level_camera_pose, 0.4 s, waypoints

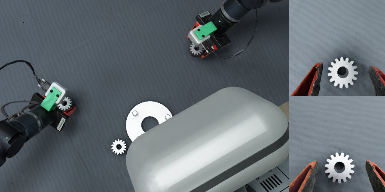R 155 987 304, -47 82 -33, -56 0 83, 60. L -224 986 135, 34 82 46, 81 0 -59, 59. Camera 1031, 0 99 16, 100 0 0
R539747326453582467444500583060 L444747284534582546581500441059

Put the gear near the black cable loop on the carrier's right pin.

R540753325453582467443500582060 L442752283534582546581500441060
